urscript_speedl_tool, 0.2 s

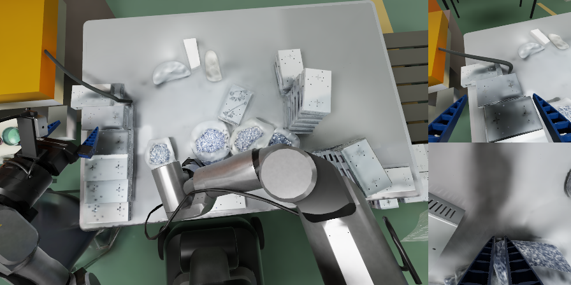R -18 741 40, 23 95 21, -68 0 74, 14. L -362 549 138, 12 59 80, 99 2 -16, 101. Camera 754, 1 98 18, 100 -1 0

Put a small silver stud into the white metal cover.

speedl(in_tool([0.007, -0.004, 0.010, 0.00, 0.00, 0.00]), a=5) # right
rq_move(255) # right
speedl(in_tool([0.000, 0.000, 0.000, 0.00, 0.00, 0.00]), a=5) # left
rq_move(0) # left
